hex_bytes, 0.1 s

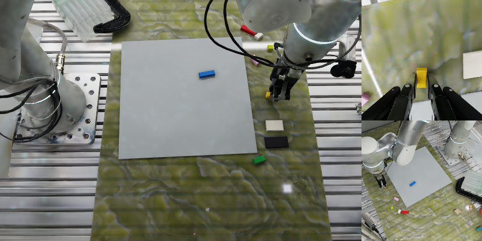R 260 803 389, -1 100 -1, -17 -1 -98, 15. Camera 827, -1 93 36, 100 1 0

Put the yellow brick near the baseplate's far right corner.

80E8027C68008126FCFF9
